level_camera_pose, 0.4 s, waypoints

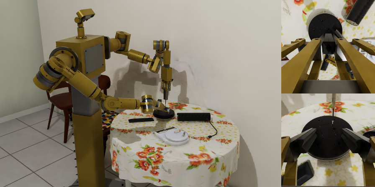R 163 823 1888, 34 56 76, 91 2 -41, 61. L 179 727 1907, 0 100 -2, 44 -2 -90, 0. Camera 875, 0 34 94, 100 0 0
R541706722534556576591502459061 L545682727500600498544498410000

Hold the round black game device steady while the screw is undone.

R540700716534557575591500459062
